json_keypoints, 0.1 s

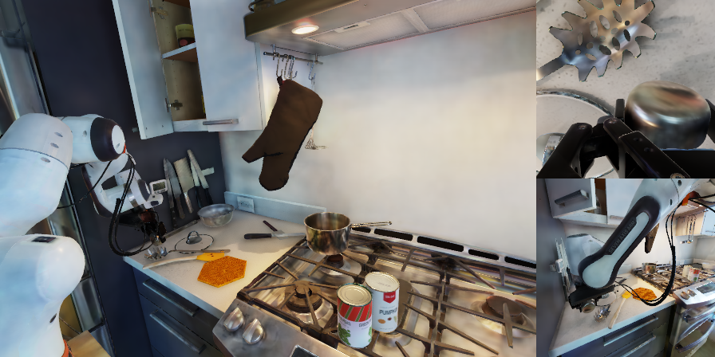R 502 513 51, 22 0 -97, -16 99 -4, 68. Camera -4 -560 562, 75 61 -25, 61 -78 -8
{"arm": {"points": [475.5, 513.0, 168.1, 509.3, 469.6, 52.7, 495.5, 556.5, 49.6]}}

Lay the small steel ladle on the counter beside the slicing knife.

{"arm": {"points": [481.2, 522.1, 146.0, 512.5, 502.9, 29.4, 505.2, 549.3, 29.2]}}
